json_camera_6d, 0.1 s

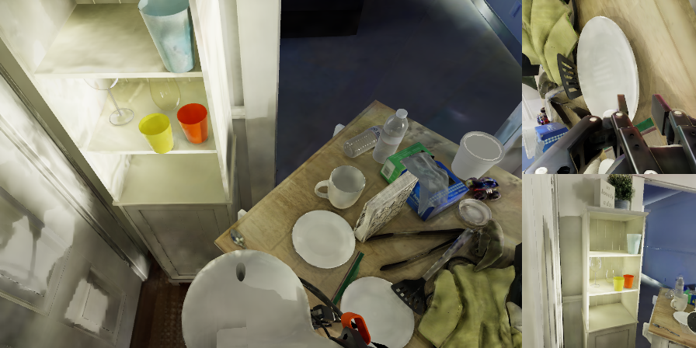R 158 330 753, 85 21 49, -51 58 64, 30. Camera 922, 0 -59 -81
{"arm": {"position": [0.158, 0.330, 0.753], "rotation": [0.151, 0.789, -0.595, -0.510, 0.578, 0.637], "gripper": 0.030}}

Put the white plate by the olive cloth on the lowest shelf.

{"arm": {"position": [0.160, 0.324, 0.756], "rotation": [0.154, 0.799, -0.581, -0.497, 0.571, 0.653], "gripper": 0.030}}
